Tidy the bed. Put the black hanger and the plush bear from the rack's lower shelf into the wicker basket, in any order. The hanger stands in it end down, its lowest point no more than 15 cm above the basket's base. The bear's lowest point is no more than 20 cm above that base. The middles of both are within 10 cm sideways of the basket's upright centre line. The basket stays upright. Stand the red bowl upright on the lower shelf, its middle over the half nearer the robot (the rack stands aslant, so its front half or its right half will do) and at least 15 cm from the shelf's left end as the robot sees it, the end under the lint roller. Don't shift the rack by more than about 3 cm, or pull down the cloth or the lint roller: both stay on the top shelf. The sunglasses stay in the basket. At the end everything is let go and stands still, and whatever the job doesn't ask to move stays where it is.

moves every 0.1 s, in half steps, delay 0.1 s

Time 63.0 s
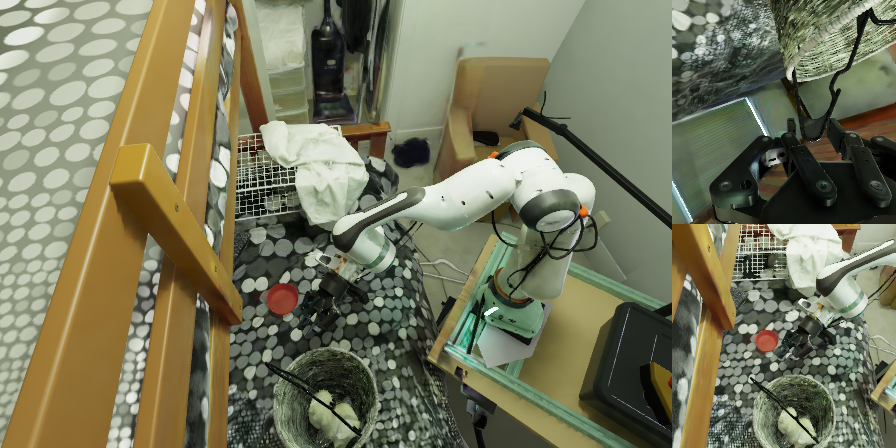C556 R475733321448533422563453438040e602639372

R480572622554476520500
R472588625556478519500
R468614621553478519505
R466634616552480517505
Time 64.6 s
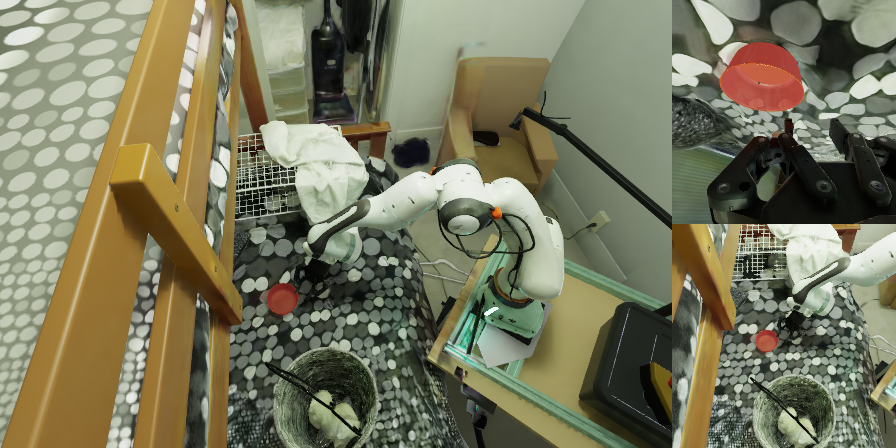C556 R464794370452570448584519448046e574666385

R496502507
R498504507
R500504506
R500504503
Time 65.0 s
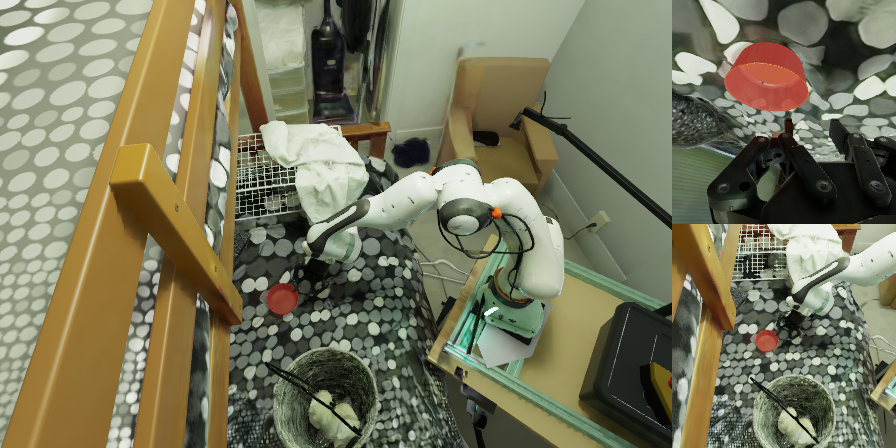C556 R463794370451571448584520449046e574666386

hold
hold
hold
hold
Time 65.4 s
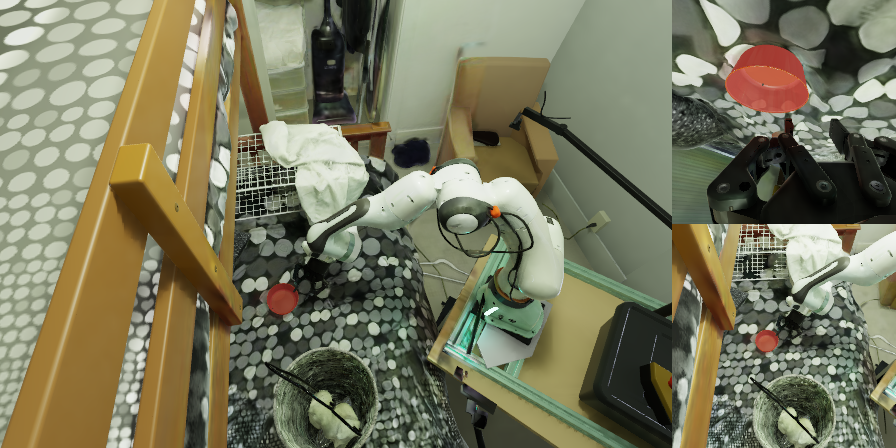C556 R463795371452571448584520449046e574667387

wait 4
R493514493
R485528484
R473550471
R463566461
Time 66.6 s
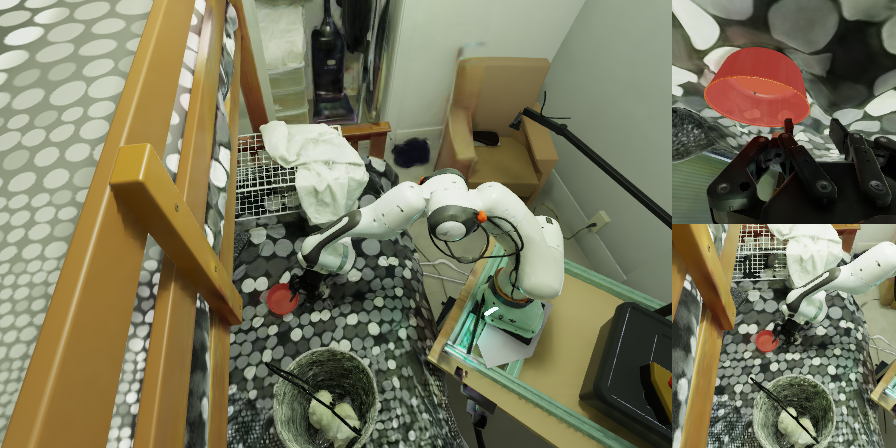C556 R459805364453571447584519449046e568676386

R478532488
R483518494
R489508497501500501460
R492502497501500501460
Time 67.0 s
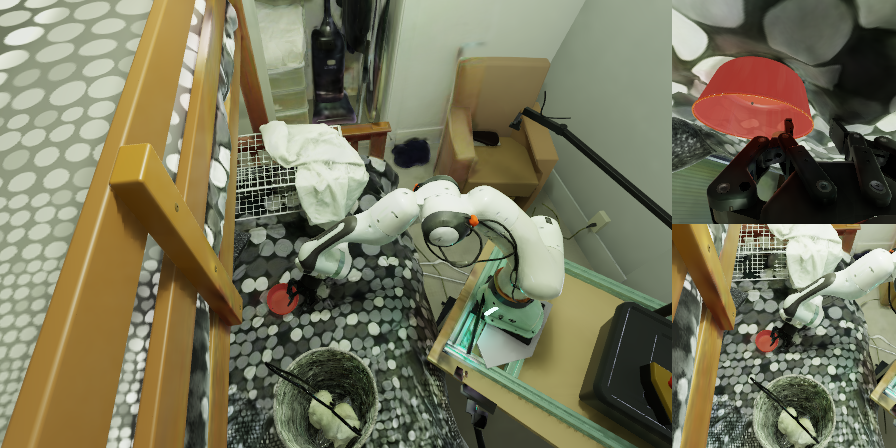C556 R457810363452570448584519449044e566681386

R496500496503500500460
R497502494503498500468
R499502496503498500478
R500504497503500500488
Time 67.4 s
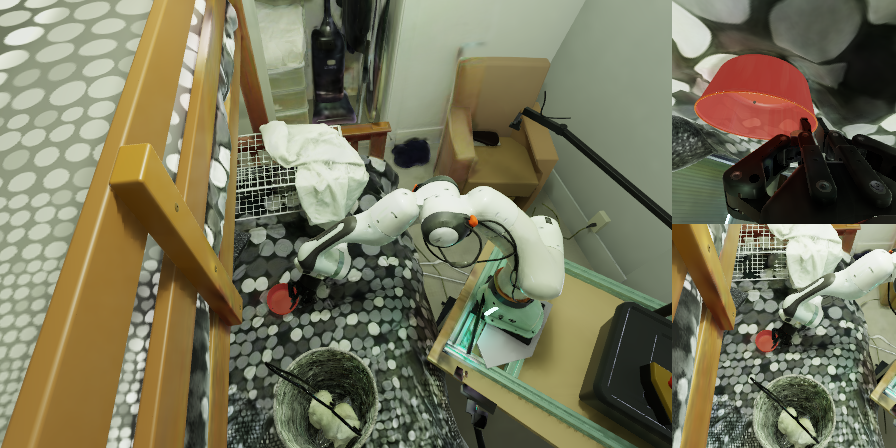C556 R456810363452570448584519449009e565682385

R501504499501500499495
R504506499500500500495
R504506499500500500495
R504506499
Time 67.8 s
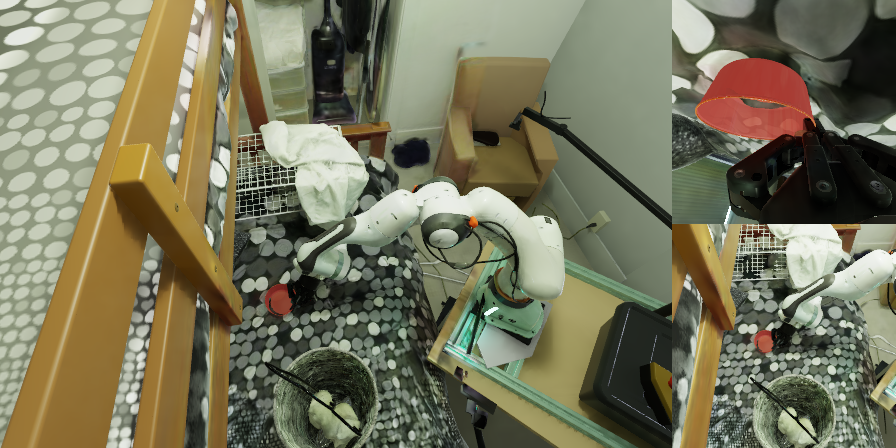C556 R455809363452571448584520450005e565682385

R506506500
R506506500
R504504499
R504504499
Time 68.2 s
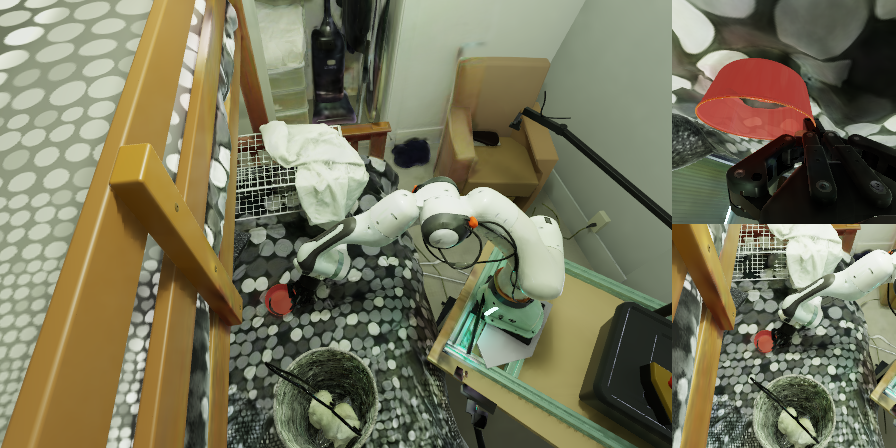C556 R455810363452571448584520449005e565682385

R504504499
R504504499
R504504499
R504504499
R504504499
R504504499
R504504499
R511482498
R517460498
R535424500
R555386500
R593364514
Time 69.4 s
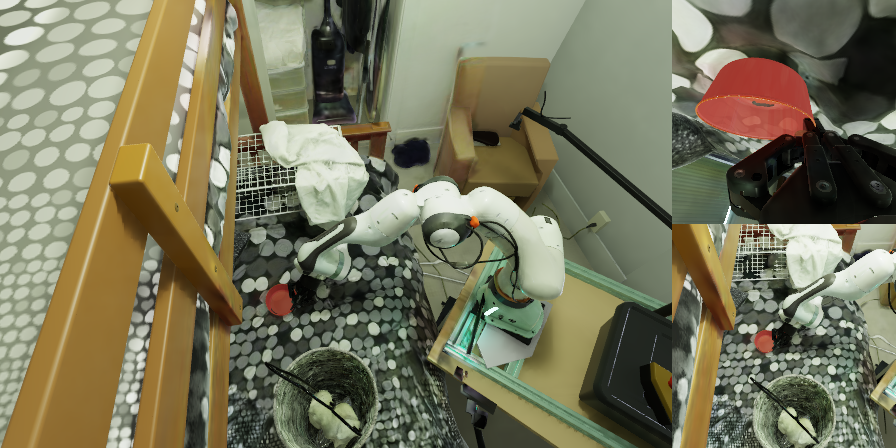C556 R456809362452571448584520450005e566681384

R626354530499502499495
R663362542
R685372546
R697380544494500500495
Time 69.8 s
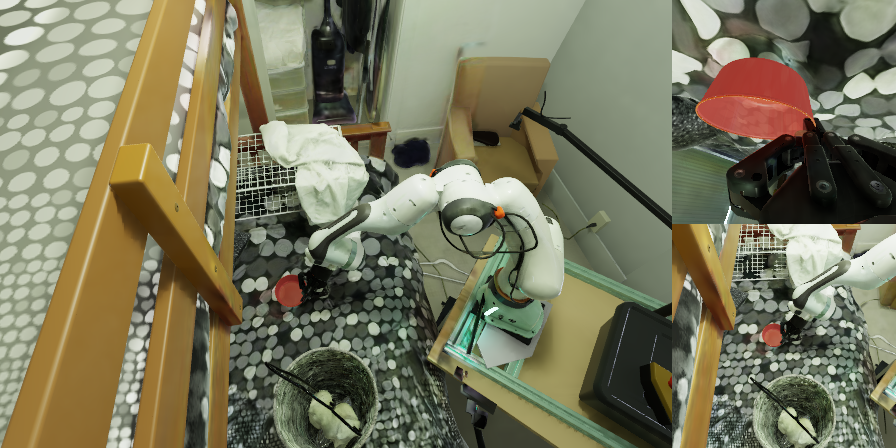C556 R469794367451572450583520448005e576663385

R698384539494500500495
R695384539
R693384539
R688386546497500503495
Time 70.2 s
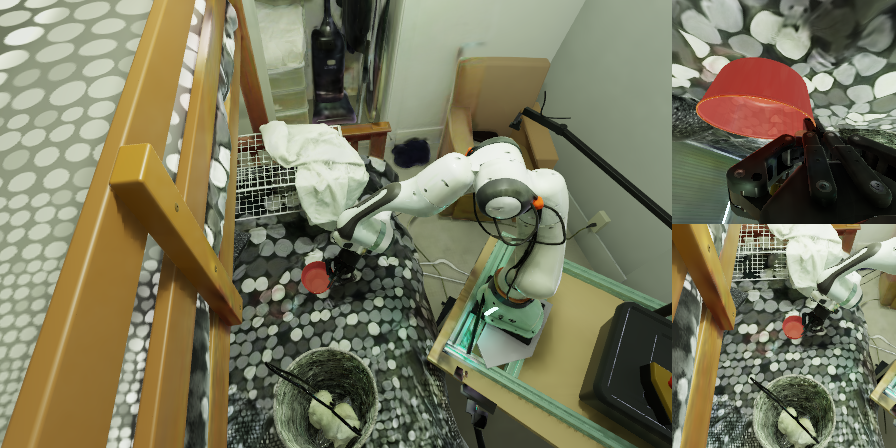C556 R493783375452572450583518447005e593647385

R688390555497500503495
R685394566497500503495
R680400573497502503496
R674404581497504503496
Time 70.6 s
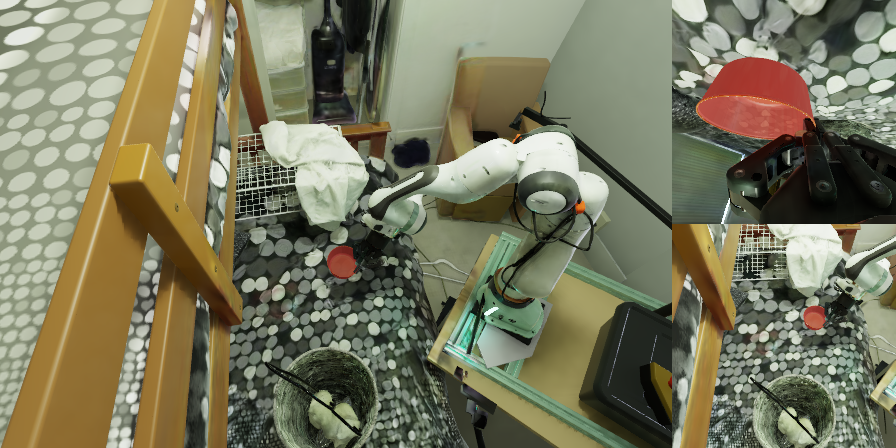C556 R516771385450571450582518445005e612635380

R668408584496504504496
R660414589494506503496
R652418596494506503496
R644424601494508503496
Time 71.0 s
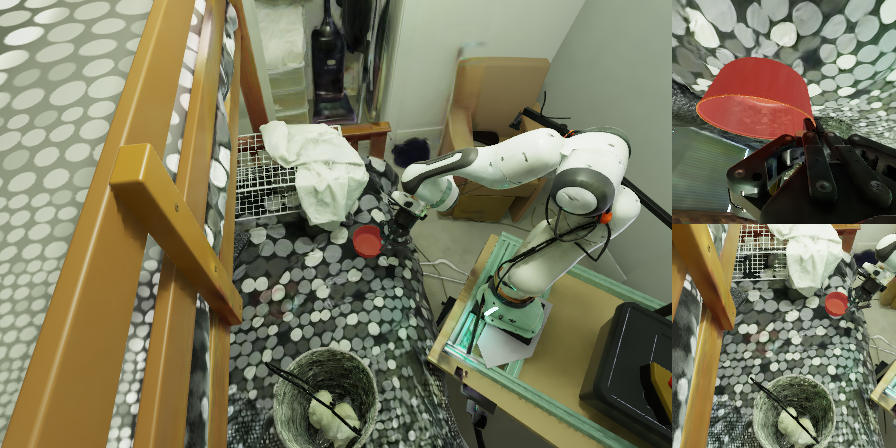C556 R538761401447569450580520443005e629631375

R637428605494508503496
R628432610494508503496
R621434617494508503496
R600436631496508504496
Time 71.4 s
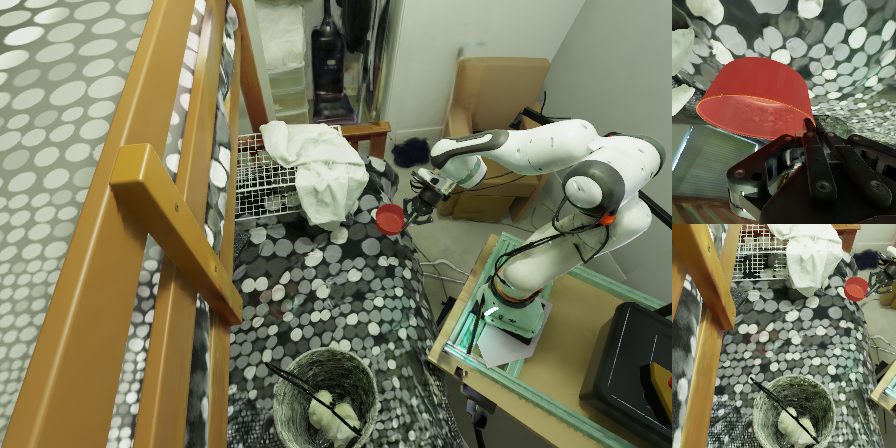C556 R557753419443566452576520438005e638630373

R586440644496508504496
R560450655496508504496
R540462665493506504496
R511474670493506504496
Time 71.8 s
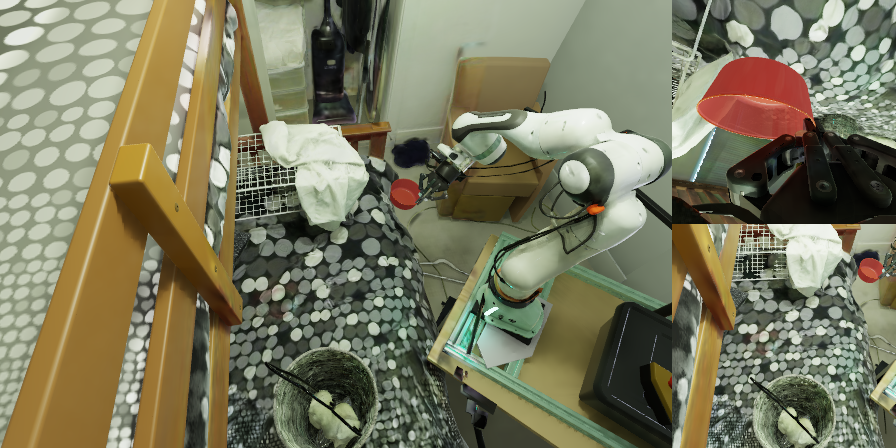C556 R568744441436563457569523431005e639630378

R488484675493506504496
R466488677493508507496
R451488679493508510496
R433492672492506512496
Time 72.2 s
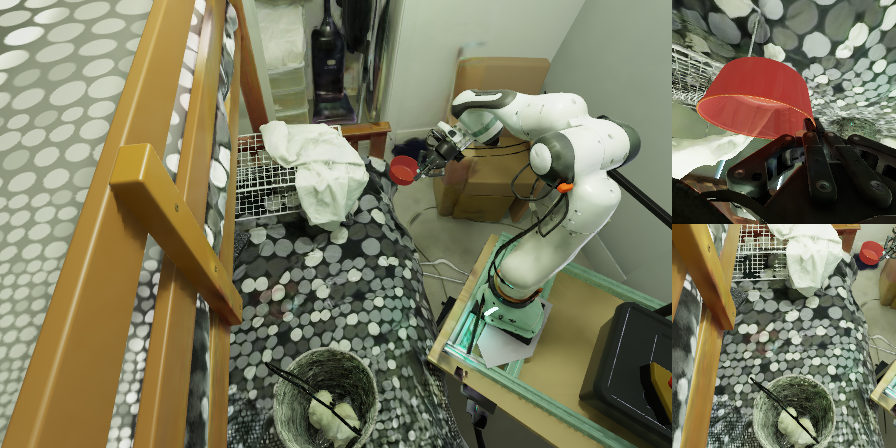C556 R567741466431561461564525427005e630635393

R421494667491504514496
R402502633490496515496
R386508601490490515496
R393510567490486512496
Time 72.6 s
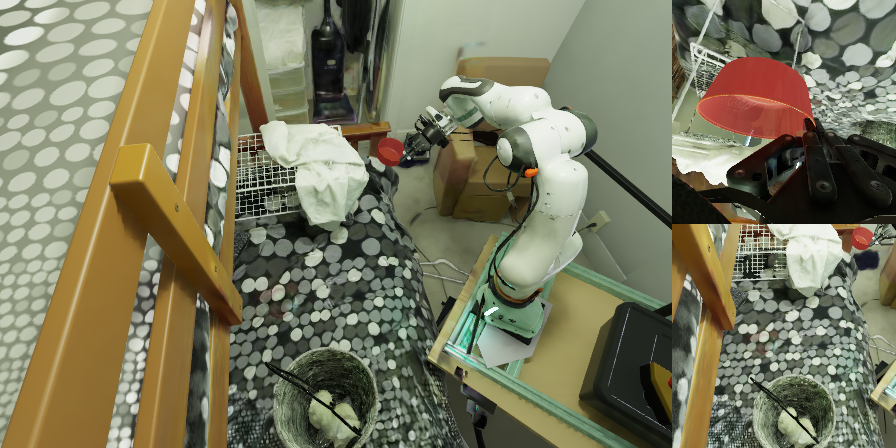C556 R555741488426556463560529425005e620644410

R408508545491486511496
R445496529491490508496e495546551
R475486520491496505496e509526533
R498476515493500504496
